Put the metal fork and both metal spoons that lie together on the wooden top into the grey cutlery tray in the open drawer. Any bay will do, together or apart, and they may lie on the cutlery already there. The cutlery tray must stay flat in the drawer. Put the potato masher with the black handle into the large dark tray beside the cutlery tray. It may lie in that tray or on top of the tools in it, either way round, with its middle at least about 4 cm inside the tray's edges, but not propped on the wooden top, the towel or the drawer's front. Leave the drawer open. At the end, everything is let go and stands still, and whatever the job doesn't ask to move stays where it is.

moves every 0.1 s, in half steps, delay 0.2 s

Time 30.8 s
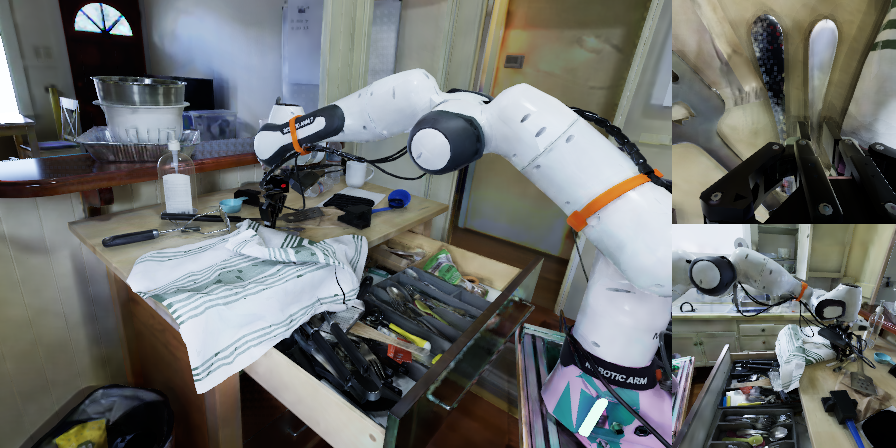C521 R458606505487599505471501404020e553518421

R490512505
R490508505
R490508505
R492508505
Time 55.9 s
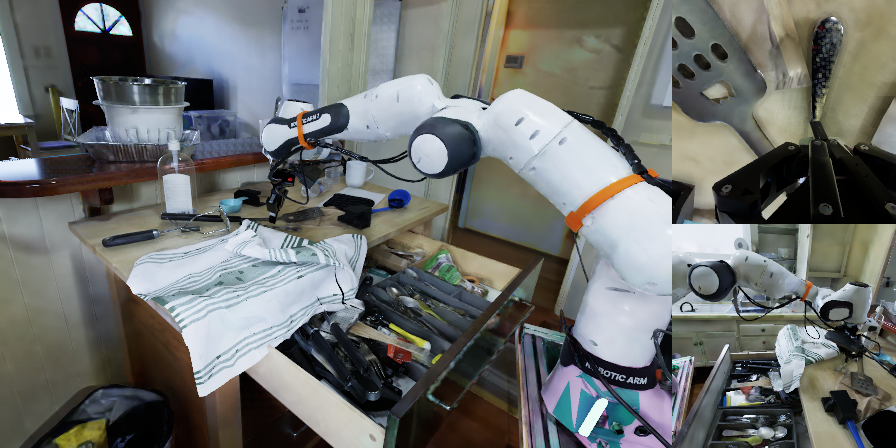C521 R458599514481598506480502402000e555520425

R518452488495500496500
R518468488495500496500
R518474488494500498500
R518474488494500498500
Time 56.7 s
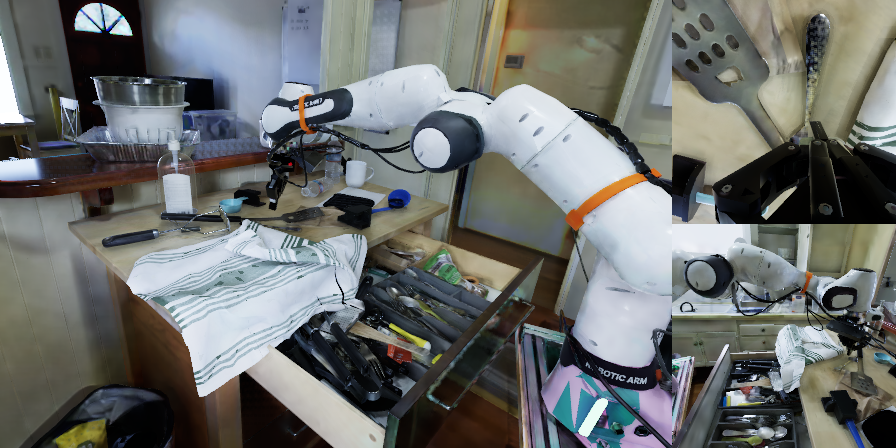C521 R459591513482598505480501402000e556517425

R504504495
R501508496
R497506497
R494502498
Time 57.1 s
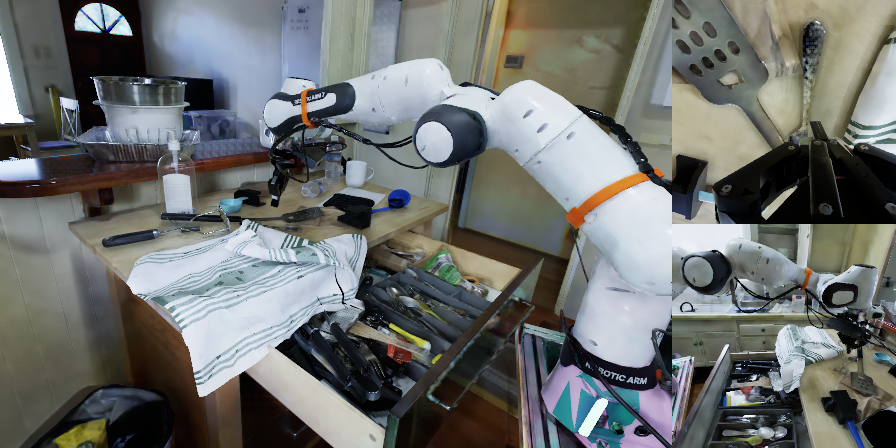C521 R461591512483598504480500402000e557516424

R492500499
R492498499
R493498502
R495498502
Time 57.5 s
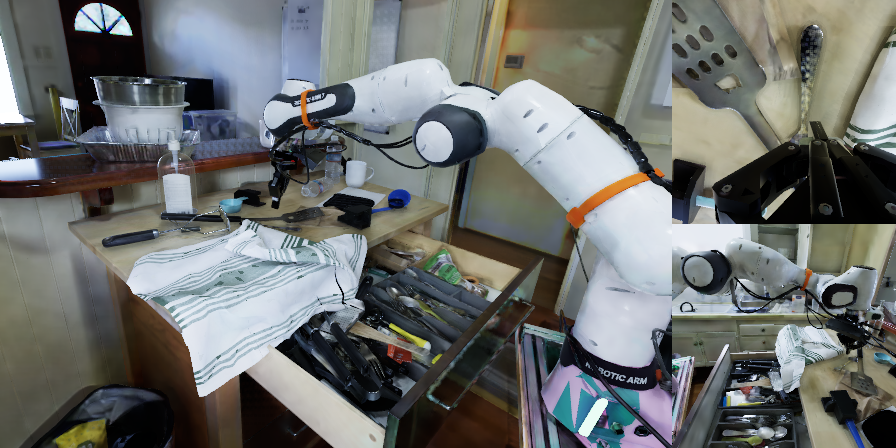C521 R461591512483598503480500402000e557516424

R496500505
R497500503
hold
hold
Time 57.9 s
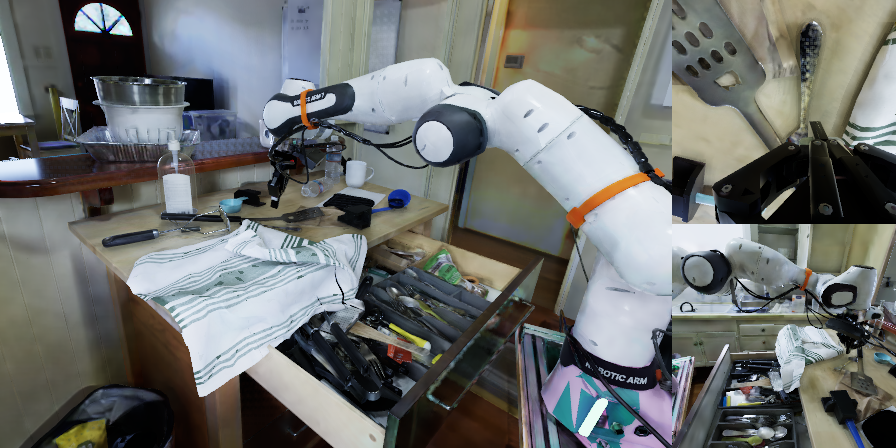C521 R460591512482598504480500402000e557515424

hold
hold
R497518503499500502520
R492532505500502504520
R487550506500502506518
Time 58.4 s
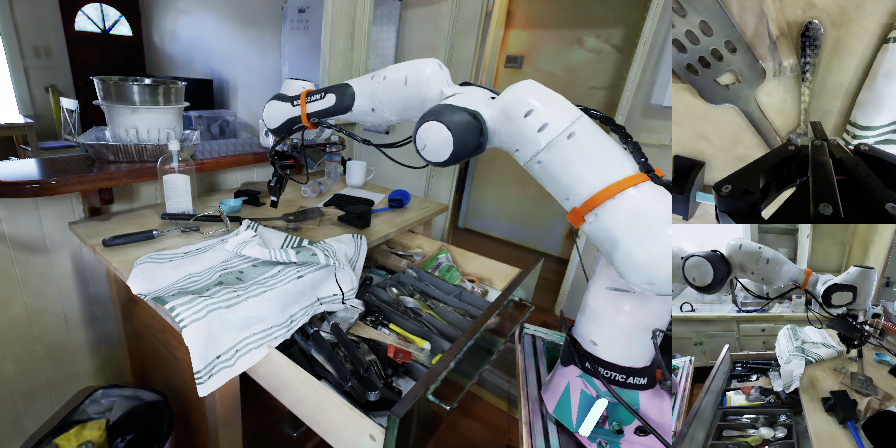C521 R460591512482598504480500402002e556516424

R484560507500504506509
R487550506500502506500
R487546506
R489540506
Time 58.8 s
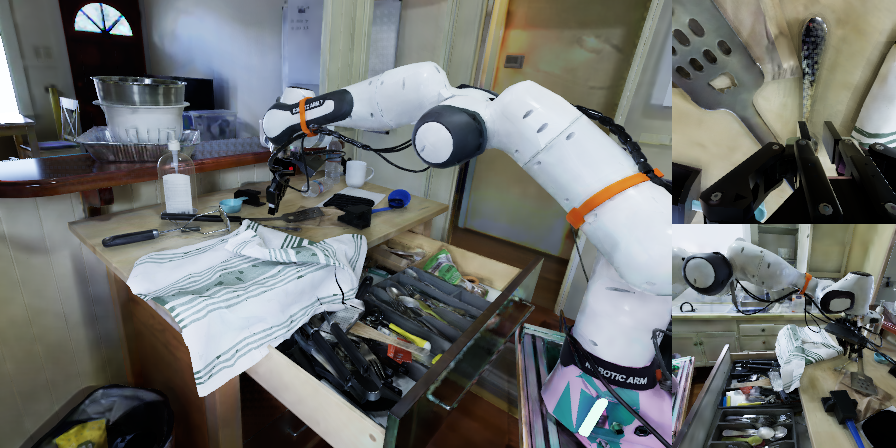C521 R459597512480598505479501402020e556517424

R492528505
R492526505
R493526506
R493522506
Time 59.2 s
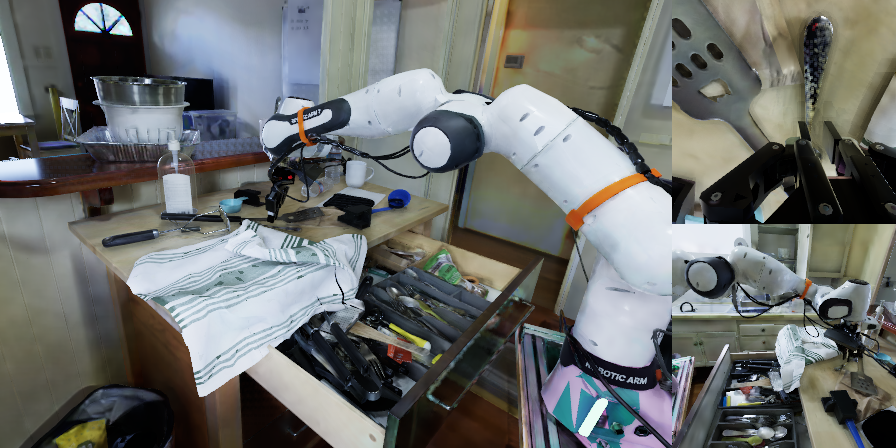C521 R458602512480598505479501402020e555518424

R493522506
R494522504
R494522504
R494522504
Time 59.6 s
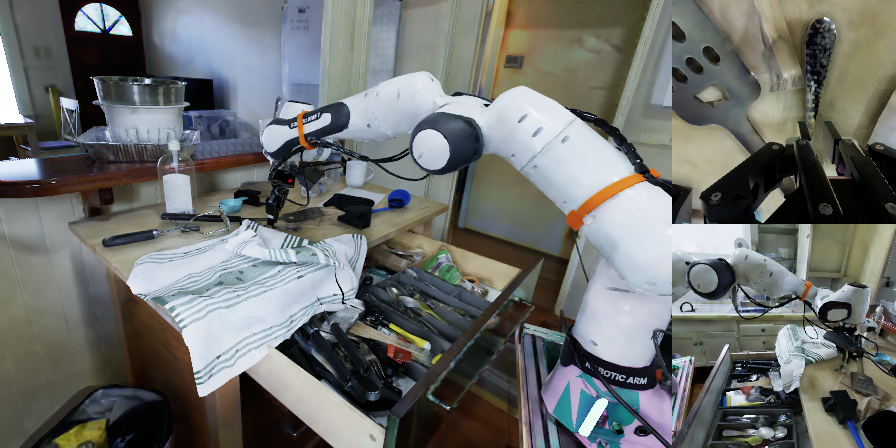C521 R458604512480598505479501402020e555519425

R493520506
R493520506
R493516506
R493512506
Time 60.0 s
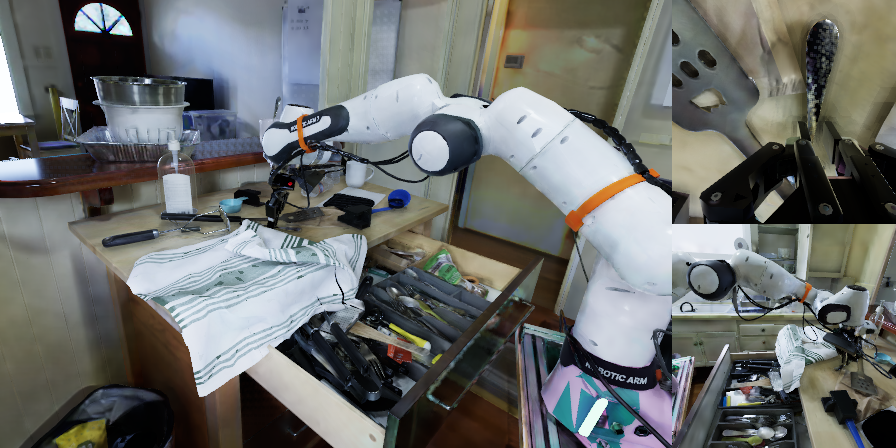C521 R458606512480598505479501402020e555520425

R492508505
R492508505
R492508505
R493508506
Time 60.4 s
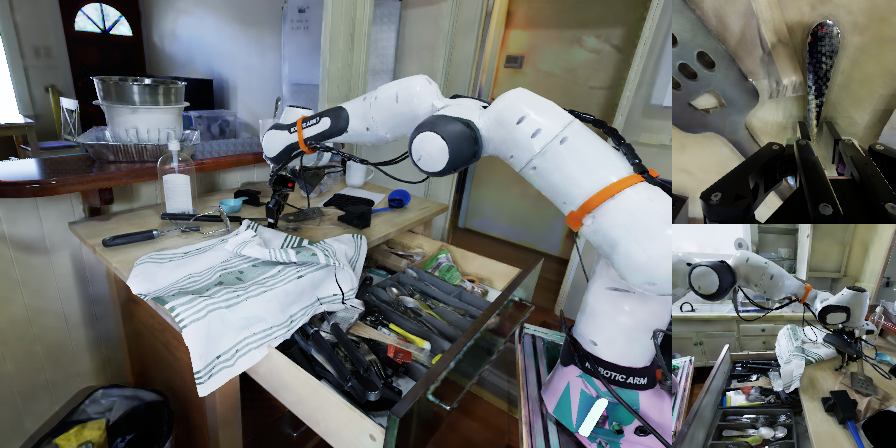C521 R458607512480598505479501402020e555520425

R493508506
R494508504
R497508503
R497508501
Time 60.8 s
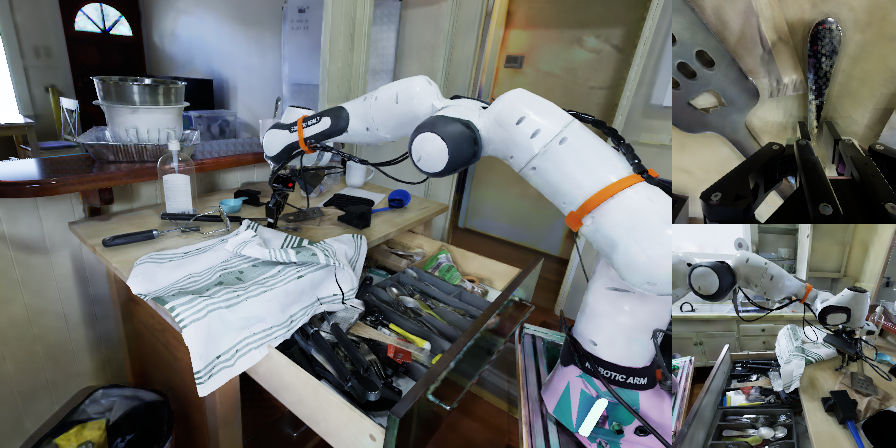C521 R458607513478597505479500402020e555521425

R500508500
R500508500
R503508499
R503508499
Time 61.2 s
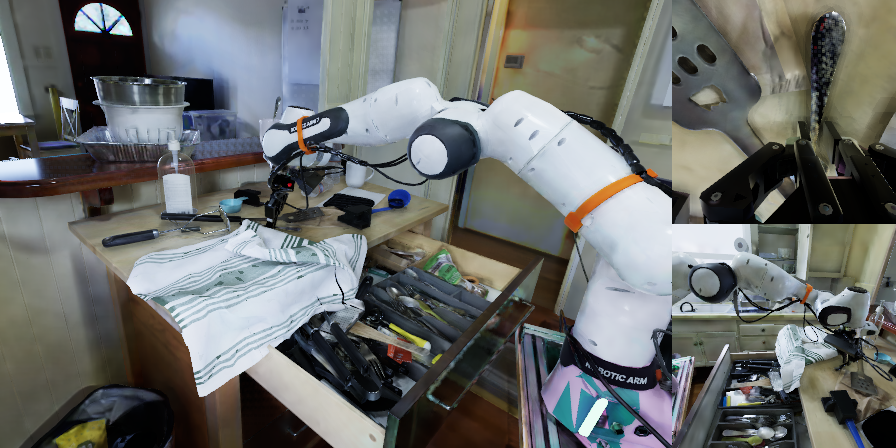C521 R457607513478597505479500402020e555521425

R503508497
R503508497
R503508497
R503508497
R503508497499500497480
R503508497499500497480
R503508497499500497482
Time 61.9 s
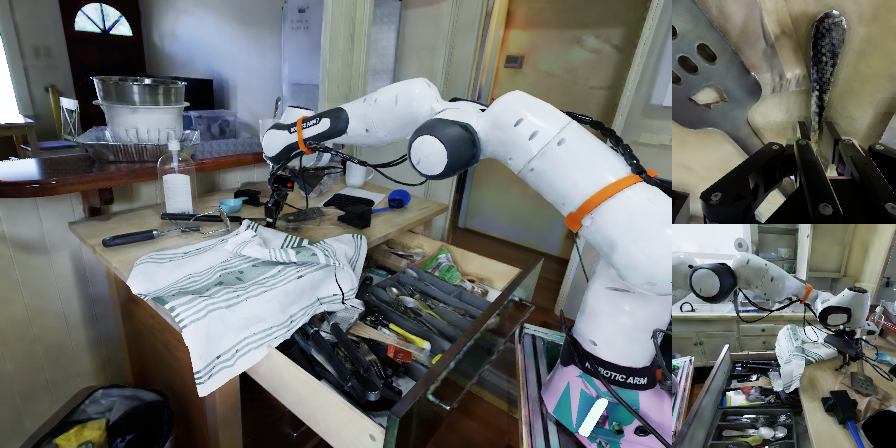C521 R457606513478597505479500402014e555522425

R506508500499502497490
R506508500499502497491
R506508500499502497491
R506508500
R507508498
R507508498
R507508498
R507508498
R507508498
R507508498
R507508498
R507508498
R507508498
R507508498
R507508498
R507508498
R507508498
R507508498
R507508498
R507508498
R507502498
R507496498
R507476498
R507456498
R506416500
R507378498
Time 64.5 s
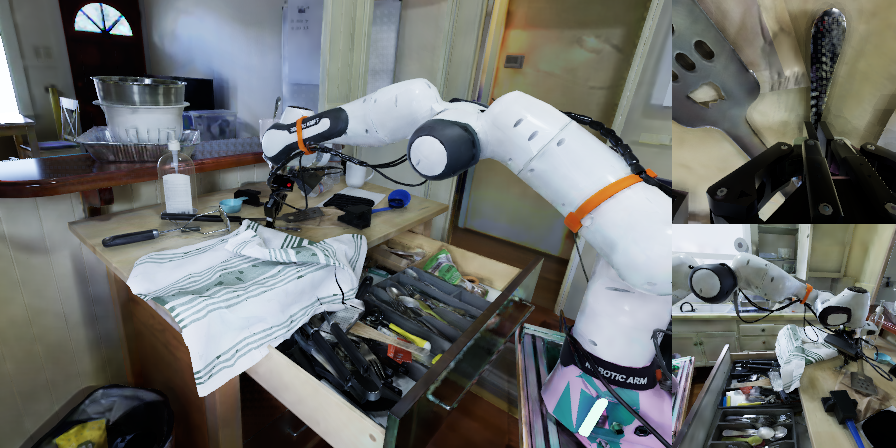C521 R457606513477597505479500402009e555522425

R506384500
R511408498
R517438496500504494491
R519462495500504494491
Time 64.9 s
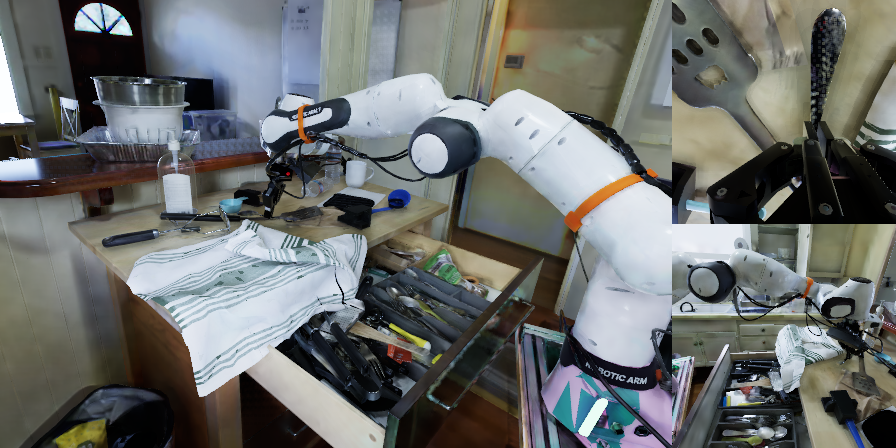C521 R455595514476597504480499402009e556521426

R519470495500504494491
R519470495500504494491
R519472495500504494491
R517474496500504494491
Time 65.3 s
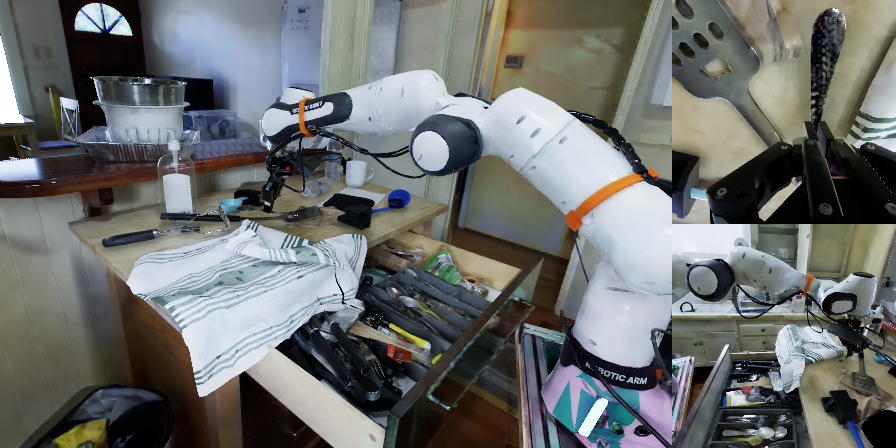C521 R456594514476597504479499402009e556519426

R513484494
R507496494
R502504494
R501508496
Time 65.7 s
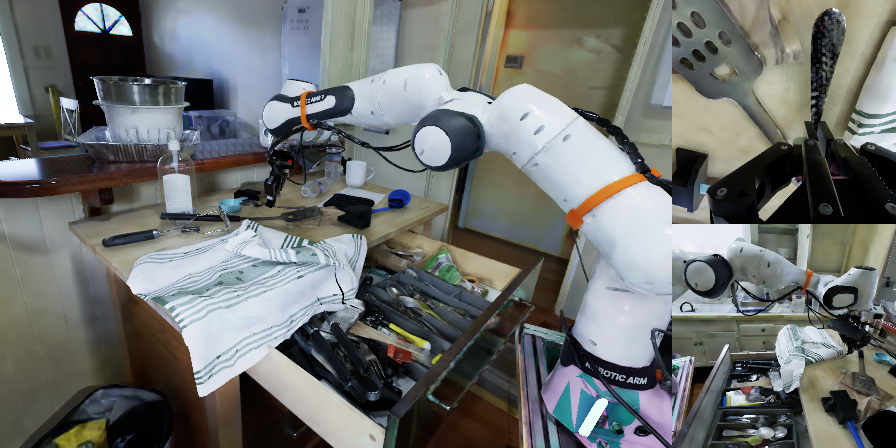C521 R457590513479598505478500402009e556517425

R500508500
R499502504
R498498506
R496496505
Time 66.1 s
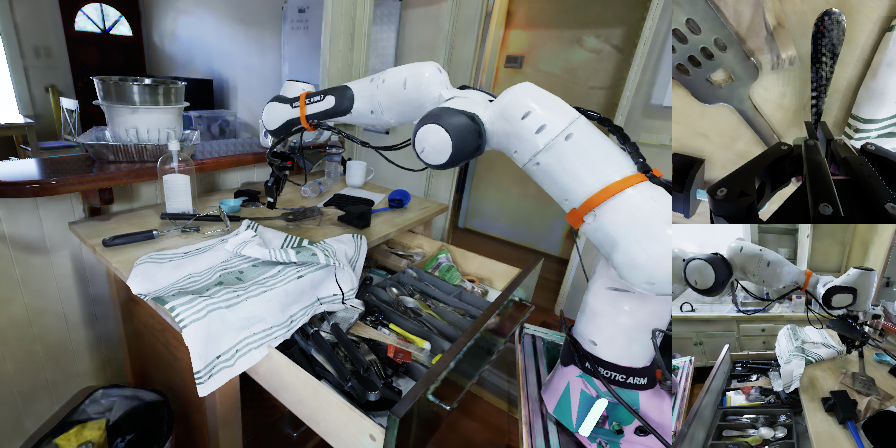C521 R458591512480598504478499402009e556517425

R496498505
R494498504
R494500504
R497500503
R497500503
R497500503
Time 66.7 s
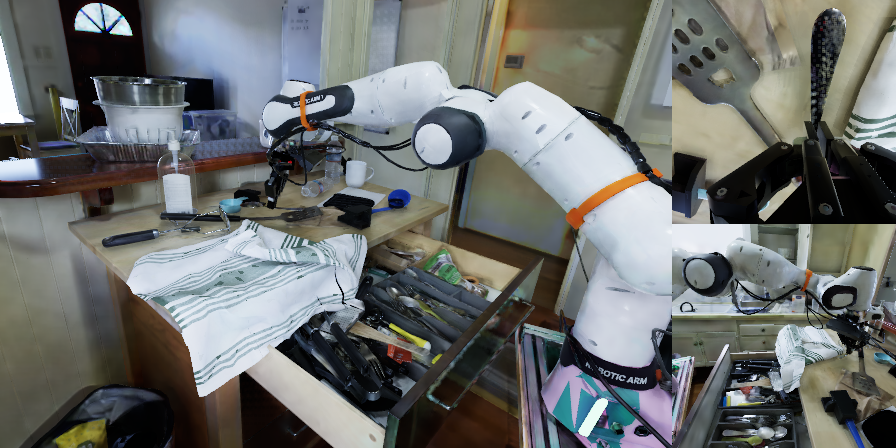C521 R458591513479598505478500403009e556517425

R497502501
hold
R519502497
R539502494500502500491
R568502486498506499491
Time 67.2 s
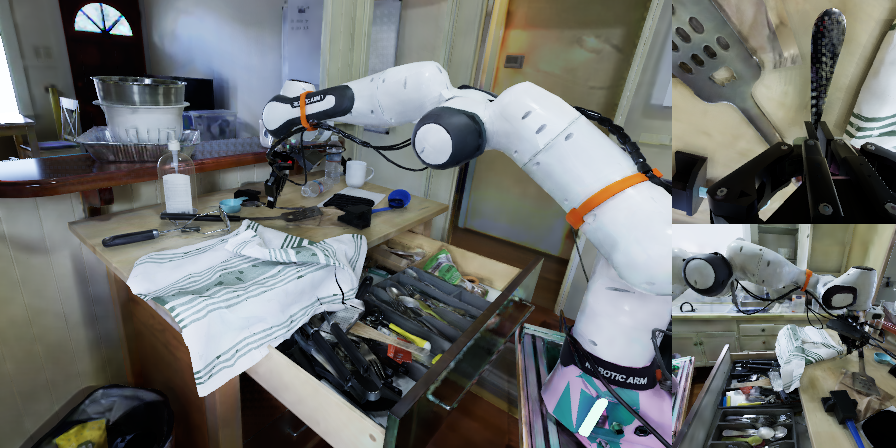C521 R458591514479598505477500403009e557515424

R594500474497506497491
R599496468495506496491
R608494460495508496491
R611494457495510496491
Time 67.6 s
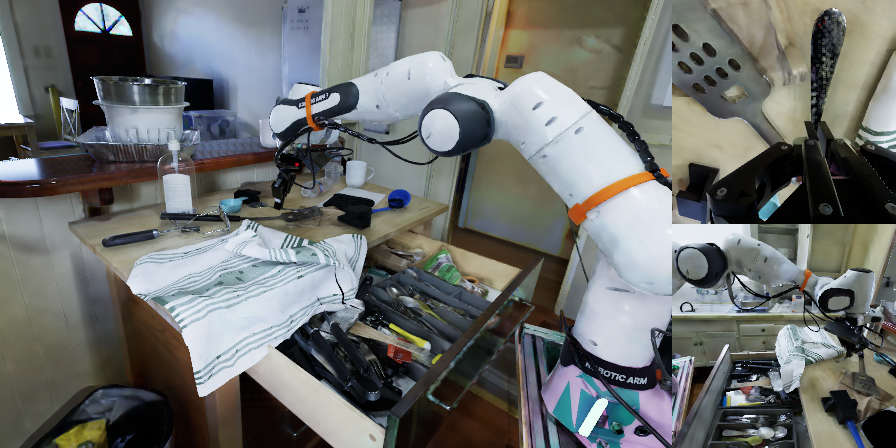C521 R466592514479598506473501404009e559508422

R609494457495510496491
R612496456496510494491
R612496456496512494491
R608496459496512494491
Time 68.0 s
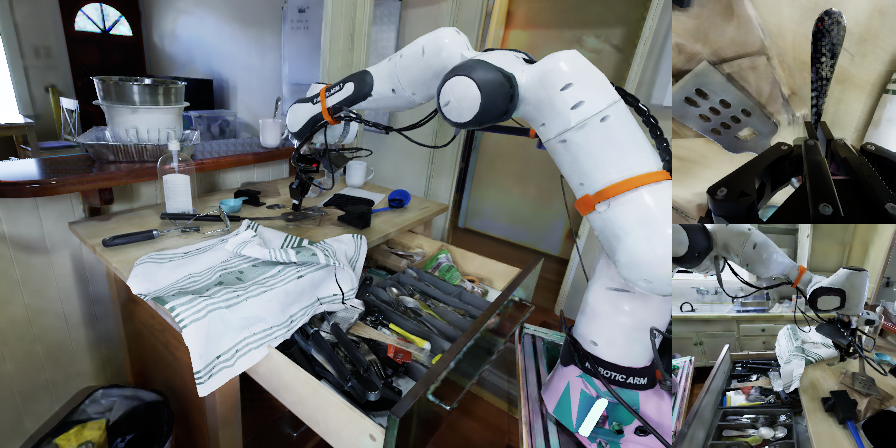C521 R479592512482598506468500405009e565497418

R608496459495514496491
R610494461495518496491
R604494463497518497491
R604492463498520495491
